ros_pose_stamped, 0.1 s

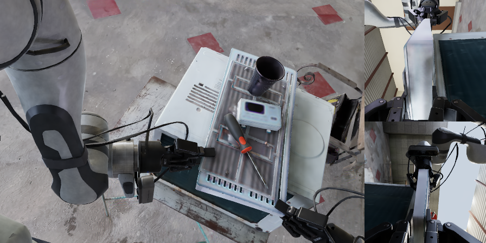R 266 -256 339, 30 95 5, -4 -4 100, 21. L 338 -71 345, 32 -95 -1, 0 1 -100, 36. Camera -6 2 1007, 53 1 -85, 25 -96 14
right_pose: {position: {x: 0.2664, y: -0.2563, z: 0.3386}, orientation: {x: 0.097, y: 0.682, z: 0.715, w: 0.118}}
right_gripper: {position: 0.0208}
left_pose: {position: {x: 0.3382, y: -0.0709, z: 0.3454}, orientation: {x: -0.114, y: 0.700, z: -0.696, w: 0.117}}
left_gripper: {position: 0.0358}

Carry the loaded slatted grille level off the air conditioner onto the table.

right_pose: {position: {x: 0.2667, y: -0.2546, z: 0.3421}, orientation: {x: 0.096, y: 0.680, z: 0.717, w: 0.119}}
right_gripper: {position: 0.0000}
left_pose: {position: {x: 0.3391, y: -0.0696, z: 0.3483}, orientation: {x: -0.114, y: 0.699, z: -0.697, w: 0.117}}
left_gripper: {position: 0.0000}
